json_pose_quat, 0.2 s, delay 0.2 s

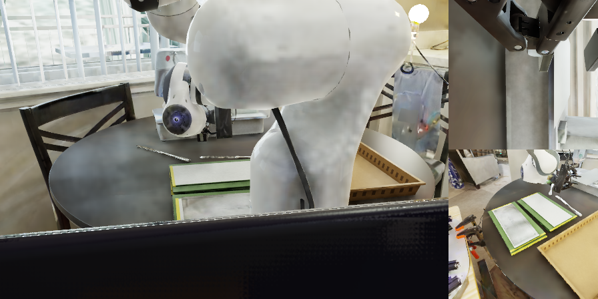R 823 16 88, 92 -29 -26, 28 2 96, 36. Camera -407 143 433, 93 -14 -34, -15 -99 0
{"arm": {"position": [0.823, 0.016, 0.088], "rotation": [0.509, 0.615, 0.502, 0.332], "gripper": 0.036}}

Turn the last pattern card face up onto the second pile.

{"arm": {"position": [0.838, 0.016, 0.077], "rotation": [0.508, 0.616, 0.501, 0.333], "gripper": 0.000}}
